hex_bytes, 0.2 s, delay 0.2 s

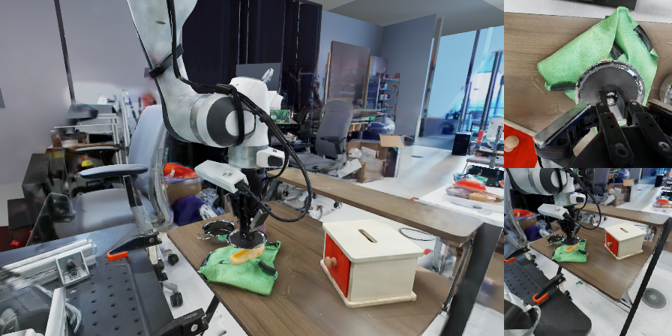R -12 298 552, -2 100 1, -65 -2 76, 17. Camera 387, 0 24 97, 100 0 0

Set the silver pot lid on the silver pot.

7D99097FD8007F97FBFFF
